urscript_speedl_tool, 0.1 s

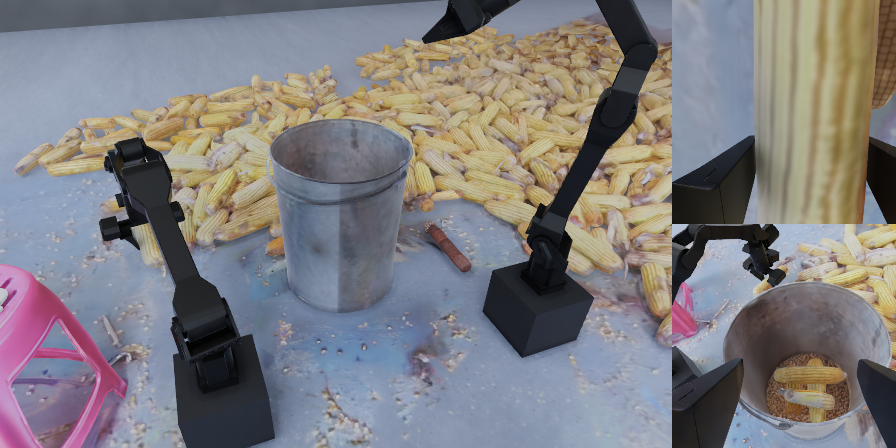R 164 181 819, -78 59 22, 36 13 92, 61. L -475 689 914, -6 100 8, 88 1 48, 48. Camera 761, 0 57 82, 100 1 0

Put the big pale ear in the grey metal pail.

speedl(in_tool([0.000, 0.000, 0.000, 0.00, 0.00, 0.00]), a=5) # right
rq_move(71) # right
speedl(in_tool([0.049, 0.121, -0.121, 0.05, 0.18, 0.54]), a=5) # left
rq_move(242) # left
